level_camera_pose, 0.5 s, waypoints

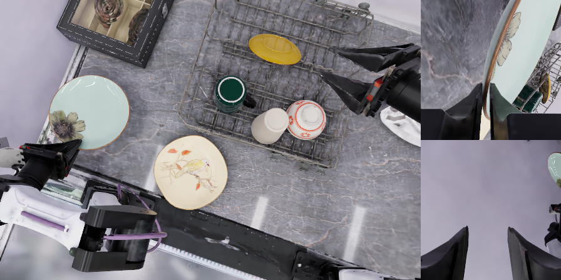R 193 456 172, -61 45 66, -13 76 -64, 39. L -334 753 78, 10 68 72, 23 -72 65, 6. Camera 878, 0 99 12, 100 0 0
R548614293439545566487576436039 L416688269510568572523428565006

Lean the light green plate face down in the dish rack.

R548614293439545566487576436040 L424676275497573569568452555000
